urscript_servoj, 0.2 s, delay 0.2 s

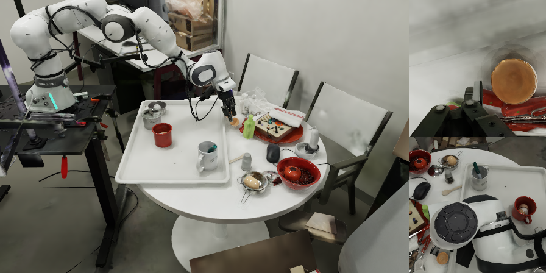R joints 3 73 0 -65 -23 155 43, 809 37 51, 32 -13 -94, 35 94 -1, 60. Camera 644 -1200 828, 2 81 -59, 100 -2 0
servoj([0.0559, 1.2712, -0.0028, -1.1332, -0.3950, 2.7075, 0.7476])
rq_move(79)

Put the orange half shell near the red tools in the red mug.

servoj([0.0478, 1.3554, 0.0067, -1.0239, -0.3875, 2.6924, 0.7318])
rq_move(81)
